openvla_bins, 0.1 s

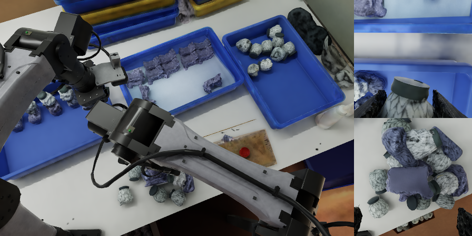R -55 100 551, 0 34 94, 98 19 -7, 91. L -212 -67 627, 10 22 97, 41 88 -24, 44. Camera 702, 0 -35 -94

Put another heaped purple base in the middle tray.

127 131 136 127 129 133 248 121 131 126 129 127 126 102
